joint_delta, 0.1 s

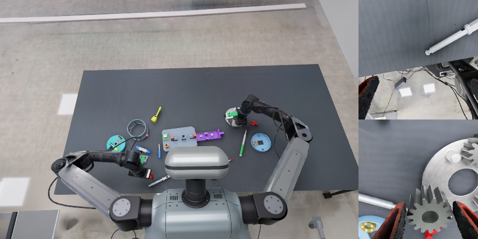R joints 28 137 -87 -10 -81 -37, 482 -312 85, -1 0 -100, 100 -5 -1, 42. L joints -21 119 -23 12 88 -84, 161 254 128, -18 -6 -98, -20 -98 9, 92. Camera 23 44 1189, 40 1 -92, -3 -100 -2

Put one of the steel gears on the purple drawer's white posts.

R537503544518477538458
